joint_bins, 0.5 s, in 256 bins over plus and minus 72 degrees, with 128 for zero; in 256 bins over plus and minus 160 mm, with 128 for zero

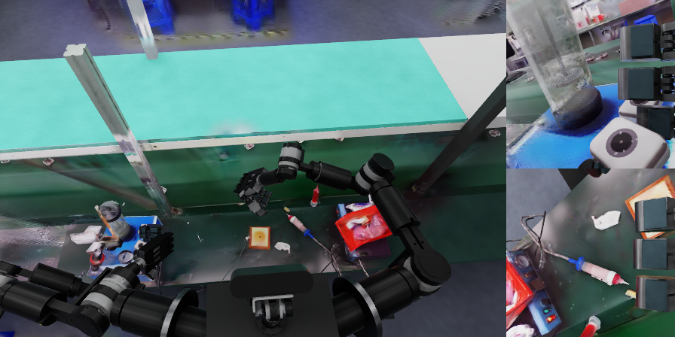R joints -8 80 15 -71 61 75 17, 375 -33 267, -46 -63 -62, -80 -1 60, 41, tips -112 -65 131, -108 -111 133, -84 -130 132, -60 -148 125. L joints 120 -2 -31 -131 71 56 -44, 310 481 152, 44 86 -27, 90 -43 10, 28, tips -111 66 131, -110 114 128, -74 118 126, -51 136 119. Camera -154 39 1380, 55 -3 -84, -8 -100 -1

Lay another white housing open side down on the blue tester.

128 128 128 128 128 128 128 89 128 128 128 128 128 128 128 128 128 128 128 128 127 131 128 130 129 126 131 102 129 127 129 129 127 133 119 140 133 119 141 133
